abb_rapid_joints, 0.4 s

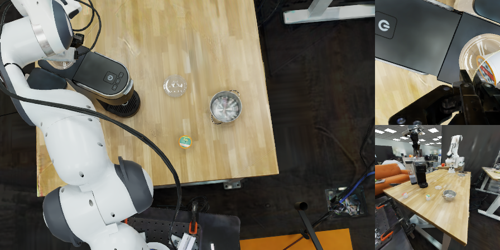R joints 20 25 7 -79 -2 104 26, 622 299 390, 0 1 -100, 0 100 1, 6. Camera 192 -96 1471, 21 2 -98, 10 -100 0
MoveAbsJ [20.0,24.8,7.0,-78.9,-2.2,104.1,26.1], vmax, fine, tool0;
g_MoveTo 6.2;

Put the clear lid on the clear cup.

MoveAbsJ [20.0,24.7,6.9,-78.3,-2.2,103.0,25.7], vmax, fine, tool0;
g_MoveTo 32.1;
